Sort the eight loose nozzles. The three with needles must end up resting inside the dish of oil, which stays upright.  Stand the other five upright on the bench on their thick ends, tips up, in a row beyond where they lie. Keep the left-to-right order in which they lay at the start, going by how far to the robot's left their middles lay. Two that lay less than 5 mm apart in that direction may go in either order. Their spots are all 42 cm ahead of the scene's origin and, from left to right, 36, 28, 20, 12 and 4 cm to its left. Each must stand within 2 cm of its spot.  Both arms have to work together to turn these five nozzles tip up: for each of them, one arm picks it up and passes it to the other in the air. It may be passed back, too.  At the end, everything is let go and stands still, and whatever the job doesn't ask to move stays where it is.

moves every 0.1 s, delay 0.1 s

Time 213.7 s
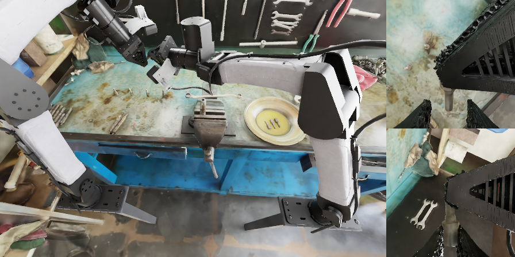C556 R462573378414516549469408477014 L457577372530592524561500421033

R499496500473505516490 L492493497498501482500
R500496500464506522490 L492491496496500476500
R500496500457507526490 L497489496495500473500
R500496501453508528490 L503488498493498472500
R499496500451508529490 L507486499492496473500
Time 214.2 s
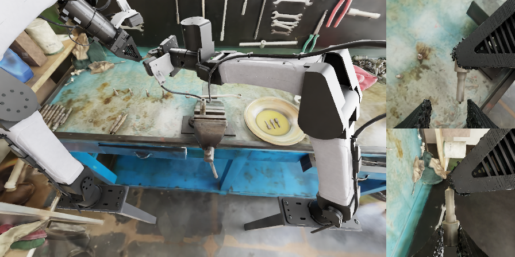C556 R462573378414516549489402514014 L453573373550583523562484423033

R500496500451508529490 L509487501489493476500
R500496500450508530490 L509488503486490479500
R500496500450509530490 L511491506484487483500
R499496500449509530490 L512493510483485487500
R499496500452508528490 L511497514482484491500
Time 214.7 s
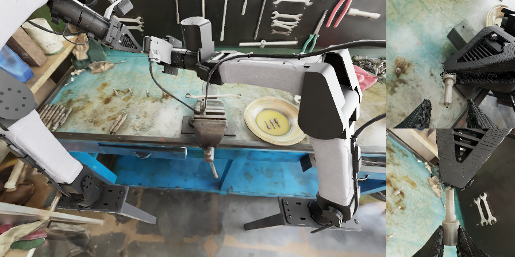C556 R462573378414517549524429566014 L455566373567571522562462431033

R500496500455507527490 L510504517482484494500
R500496500465506521490 L510509513483488497500
R500496500473505516490 L508513508485490499500
R500495500484503510490 L503513505489493500500
R500495500491501506490 L499515502490495501500
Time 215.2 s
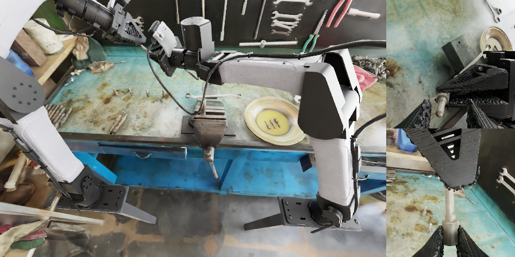C556 R462573378414517548544475586014 L459563378569568524568450446033

R500495500496500504490 L498514503492496502500
R499495500 L498514503493497502500
R499495500 L498514503494498502500
R499495500 L498514501494498502500
R499495500 L498511500495499502500
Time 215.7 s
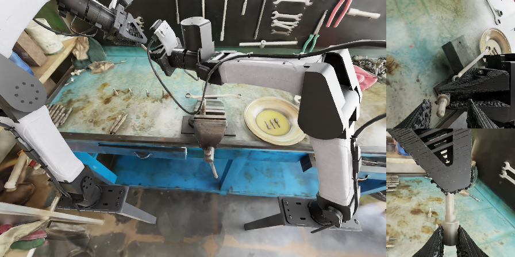C556 R462573378414517548545482587014 L459565378569569523569448450033

R499495500 L498506498497499501500
R499495500 L499503498
R499495500
R499495500
R499495500
R499495500
R499495500
R499495500
R500496500
R500496500
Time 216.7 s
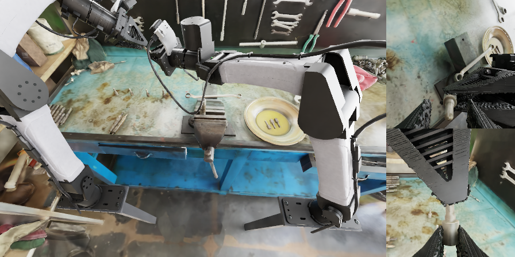C556 R461573378414517548545482587013 L459567378568571521570447453033

R500497500
R500497500
R500498500
R500498501
R500498500
R500498500
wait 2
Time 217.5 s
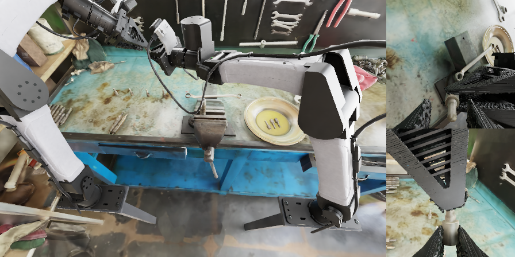C556 R461572378414516548545482587013 L459567378567571521570447453033

hold
hold
hold
L500498500501500500467
L500498500501500500467
L500498500501500500487
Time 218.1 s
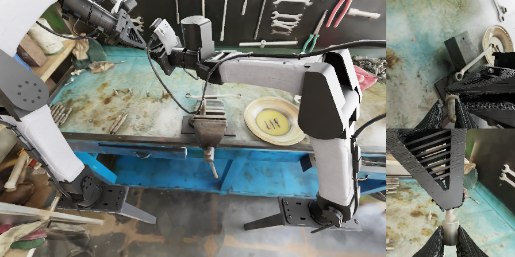C556 R461572378414516548545482587013 L459567378568570520570446453010

L498500502501500501495
L498500502501500501495
L498500502501500501495
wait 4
R500500500500501499523
R500500500500501500523
R500500501500501500519
L502498499
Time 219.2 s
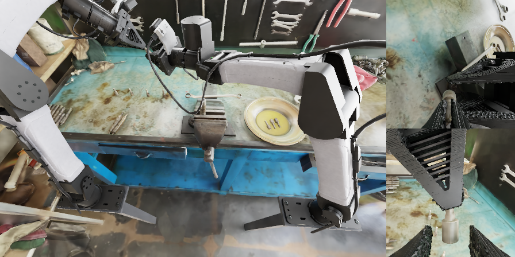C556 R461572378414516548545481587035 L459567378567571521571448452006

L503497499
L502497499
R507500497 L494500504
R514499493 L485503509499499498495
R532497489500502499500 L480514518500499502495
R546494485501503499500 L480527525500499506495
